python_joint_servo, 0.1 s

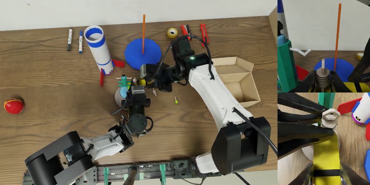R joints 11 95 75 -52 -43 -75, 328 -73 185, 8 71 -70, 100 -1 10, 29. L joints -62 102 39 63 -61 -1, 322 -25 202, 100 -1 0, -1 -100 -1, 14. Camera 54 -25 835, 34 -2 -94, -7 -100 0
right.servo_j([0.191, 1.659, 1.305, -0.913, -0.748, -1.312])
right.gripper.move(0.029)
left.servo_j([-1.081, 1.786, 0.676, 1.108, -1.058, -0.015])
left.gripper.move(0.014)

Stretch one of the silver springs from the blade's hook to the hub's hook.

right.gripper.move(0.018)
left.servo_j([-1.071, 1.748, 0.658, 1.087, -1.046, -0.030])
left.gripper.move(0.000)
